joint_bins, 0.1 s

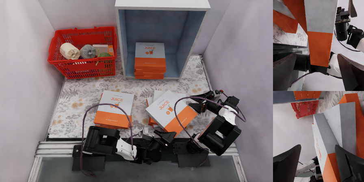R joints -45 74 38 -39 -75 16, 240 -311 163, 73 64 -25, -18 -18 -97, 68. L joints -101 111 46 48 -59 -105, 45 -166 118, 76 -63 -15, 11 -10 99, 85. Camera -168 29 962, 52 -1 -86, -3 -100 0

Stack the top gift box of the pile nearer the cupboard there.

128 127 127 128 127 128 204 129 128 128 130 128 129 255
